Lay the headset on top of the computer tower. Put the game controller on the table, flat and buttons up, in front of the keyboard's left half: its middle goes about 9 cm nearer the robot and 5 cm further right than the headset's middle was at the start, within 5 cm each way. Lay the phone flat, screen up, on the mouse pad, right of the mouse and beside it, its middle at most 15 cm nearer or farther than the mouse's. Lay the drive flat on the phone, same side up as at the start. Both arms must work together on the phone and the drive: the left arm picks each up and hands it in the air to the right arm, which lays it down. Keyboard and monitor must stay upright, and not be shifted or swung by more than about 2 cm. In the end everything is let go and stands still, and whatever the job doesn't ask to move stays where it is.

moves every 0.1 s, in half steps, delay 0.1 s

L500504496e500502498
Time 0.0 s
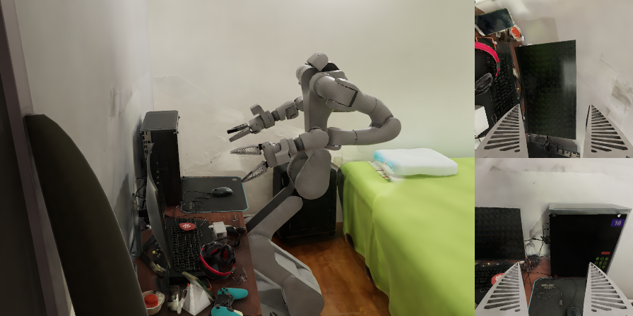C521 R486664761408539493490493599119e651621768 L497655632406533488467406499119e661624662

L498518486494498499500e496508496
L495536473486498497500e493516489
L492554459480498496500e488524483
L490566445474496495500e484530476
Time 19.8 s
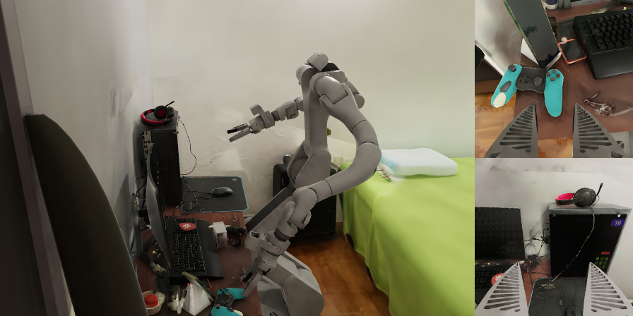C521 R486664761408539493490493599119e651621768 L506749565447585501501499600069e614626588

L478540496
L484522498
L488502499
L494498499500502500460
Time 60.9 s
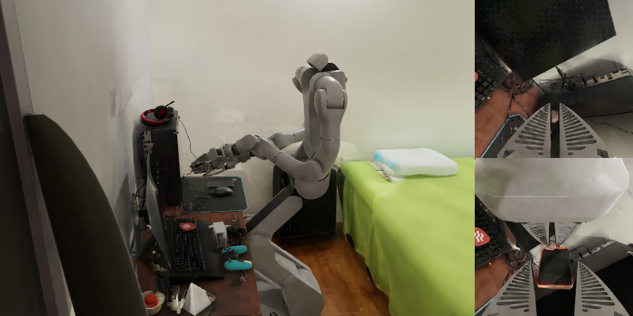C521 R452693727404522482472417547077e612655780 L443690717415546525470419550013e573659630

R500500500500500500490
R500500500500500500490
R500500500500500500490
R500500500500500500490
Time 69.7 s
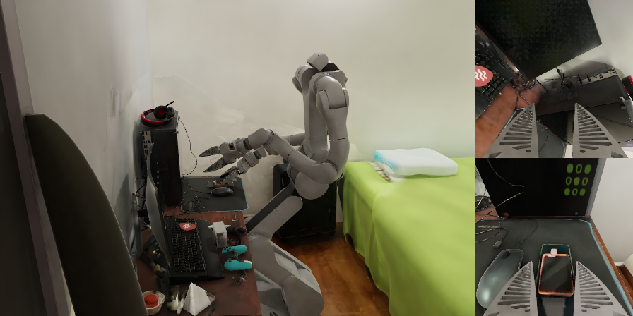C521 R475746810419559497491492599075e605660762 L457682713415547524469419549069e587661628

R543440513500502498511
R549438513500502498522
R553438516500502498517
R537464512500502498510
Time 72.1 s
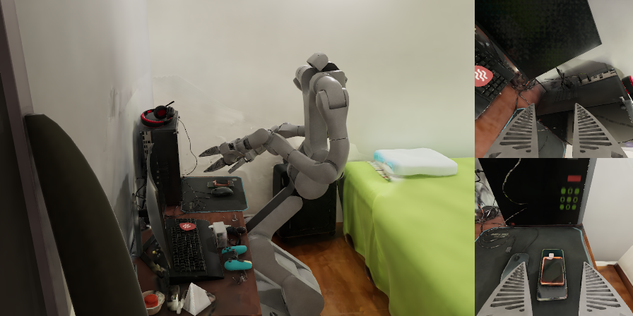C521 R484730812420560498492493599100e616655761 L457682713415547524469419549069e587661628

done
